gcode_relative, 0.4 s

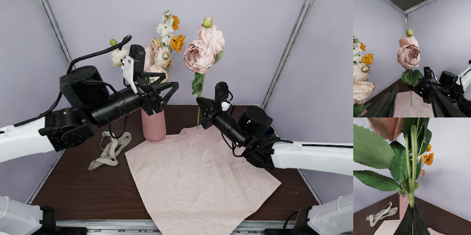R 310 -78 353, 75 62 23, 64 -77 1, 3. L 228 24 464, 55 -82 17, -83 -56 -1, 58. Camera -157 0 667, 77 0 -64, 0 -100 1

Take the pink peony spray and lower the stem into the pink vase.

T1 G91 G1 X0.3 Y0.2 Z0.3 A-0.2 B0.0 C-0.1 S0.0
T2 G91 G1 X-0.2 Y0.2 Z-0.1 A0.0 B0.0 C0.0 S58.4
